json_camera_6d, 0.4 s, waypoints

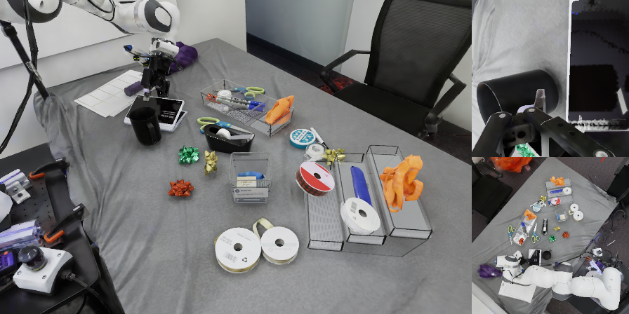R -290 -185 1052, -17 98 -3, 25 7 97, 84. Camera 606, -5 -74 -67
{"arm": {"position": [-0.290, -0.185, 1.052], "rotation": [-0.954, -0.159, 0.253, 0.245, 0.069, 0.967], "gripper": 0.084}}

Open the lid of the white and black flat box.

{"arm": {"position": [-0.294, -0.190, 1.038], "rotation": [-0.951, -0.167, 0.262, 0.254, 0.070, 0.965], "gripper": 0.084}}
